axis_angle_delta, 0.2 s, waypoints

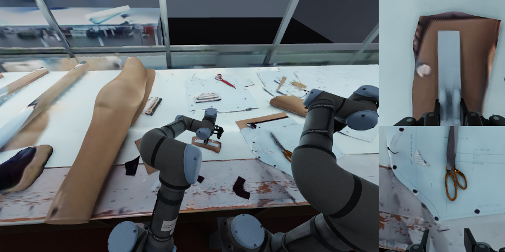R 372 -721 302, 0 0 -100, 21 -98 0, 45. L 570 -173 21, 0 0 -100, -95 32 0, 25. Camera -57 -1 961, 64 -4 -77, -6 -100 1

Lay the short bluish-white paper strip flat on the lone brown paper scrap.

right position: 0.0 0.0 0.0
left position: 0.1 -0.1 0.3; gripper: 3.9
